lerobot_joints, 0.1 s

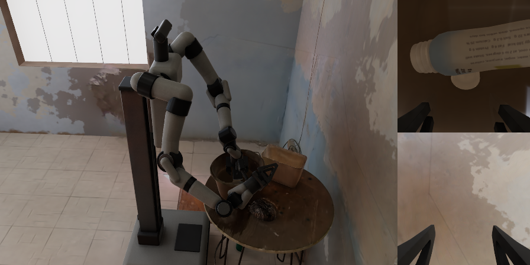R joints 10 26 22 -80 -22 -74 -11, 503 -297 295, 74 56 37, 3 -58 81, 60. L joints -34 -6 -83 -76 -2 79 -31, 380 -95 72, 9 8 -99, -100 -3 -9, 56. Torso joints 709. Base. Camera 304 -1325 1150, -7 82 -56, 100 9 0
{"right_j1.pos": 10.1, "right_j2.pos": 25.6, "right_j3.pos": 22.0, "right_j4.pos": -80.5, "right_j5.pos": -21.7, "right_j6.pos": -73.9, "right_j7.pos": -11.2, "right_grip.pos": 66, "left_j1.pos": -34.4, "left_j2.pos": -5.8, "left_j3.pos": -83.1, "left_j4.pos": -76.5, "left_j5.pos": -2.4, "left_j6.pos": 79.1, "left_j7.pos": -31.3, "left_grip.pos": 62, "t1.pos": 709.0, "forward.pos": 0.0, "left.pos": 0.0, "turn_left.pos": 0.0}

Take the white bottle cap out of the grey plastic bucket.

{"right_j1.pos": 10.1, "right_j2.pos": 26.7, "right_j3.pos": 20.8, "right_j4.pos": -80.5, "right_j5.pos": -22.5, "right_j6.pos": -73.8, "right_j7.pos": -8.6, "right_grip.pos": 66, "left_j1.pos": -32.4, "left_j2.pos": -8.1, "left_j3.pos": -83.6, "left_j4.pos": -71.6, "left_j5.pos": -3.7, "left_j6.pos": 78.5, "left_j7.pos": -30.9, "left_grip.pos": 63, "t1.pos": 709.0, "forward.pos": -0.1, "left.pos": -0.1, "turn_left.pos": 0.0}
